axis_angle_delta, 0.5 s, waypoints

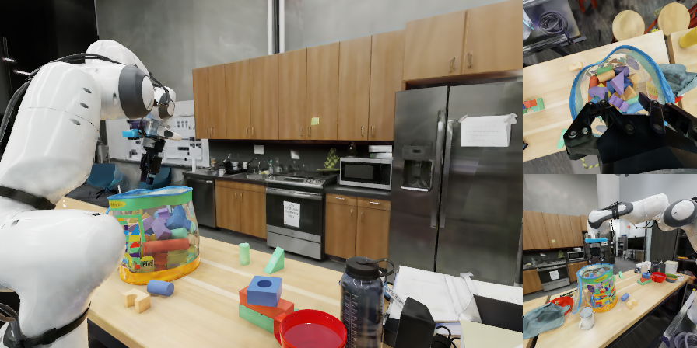R 521 408 327, -25 12 -96, 36 93 2, 69. Camera -173 -478 490, 86 50 -14, 50 -87 -3

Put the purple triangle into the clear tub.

position: 2.9 0.5 2.4; rotation: -0.77 0.48 -0.43 1.8; gripper: 7.0
